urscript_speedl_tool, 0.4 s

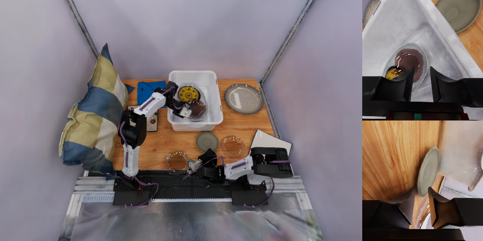R 167 938 339, -22 48 85, -2 -87 49, 32. L 43 835 545, 77 62 -13, -47 43 -77, 34. Camera 963, 0 86 51, 100 -1 0

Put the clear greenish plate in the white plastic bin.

speedl(in_tool([-0.001, 0.003, 0.005, 0.01, 0.00, 0.00]), a=5) # right
rq_move(255) # right
speedl(in_tool([0.072, 0.054, -0.103, 0.21, -0.14, 0.01]), a=5) # left
rq_move(155) # left
